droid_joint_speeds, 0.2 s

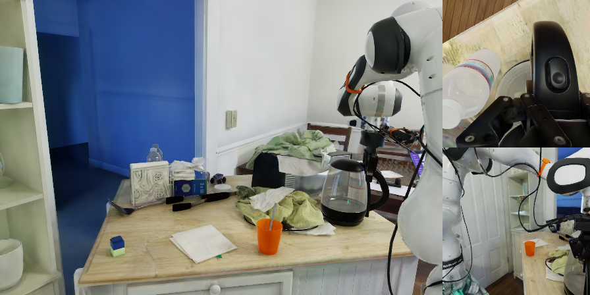R joints -42 20 -28 -105 11 122 -92, 241 -581 170, -1 -1 -100, -30 95 0, 40. Camera 85 557 493, 56 -80 -22, -82 -57 2

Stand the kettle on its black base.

[0.01, -0.01, -0.01, 0.02, -0.03, -0.04, 0.03, 0.34]
